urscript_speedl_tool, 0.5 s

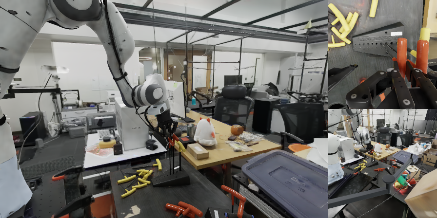R 20 326 795, 20 98 7, 93 -21 30, 17. Camera 570, 0 20 98, 100 2 0

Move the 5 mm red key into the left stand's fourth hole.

speedl(in_tool([-0.001, -0.002, 0.002, -0.01, 0.01, -0.01]), a=5)
rq_move(164)
